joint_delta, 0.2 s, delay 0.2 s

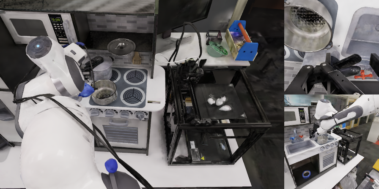R joints 18 9 3 -105 -16 141 25, 676 236 634, 48 2 -88, -8 100 -2, 69. Camera 94 -45 1249, 64 1 -77, 3 -100 1

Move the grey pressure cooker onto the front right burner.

R577587463640363406759499
